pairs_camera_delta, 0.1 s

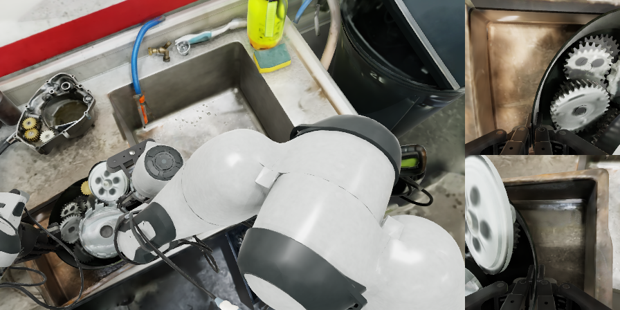R -242 106 967, -34 26 90, 79 -45 43, 7. L -435 230 910, 23 36 91, 82 -58 2, 5. Camera 1015, 0 -40 -92

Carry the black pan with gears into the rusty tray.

R: position x=-39 y=+22 z=-5 rotation rx=+0.6 ry=-3.5 rz=-1.5 grip=-7 | L: position x=+19 y=-27 z=+21 rotation rx=+2.9 ry=+1.3 rz=+0.4 grip=-5
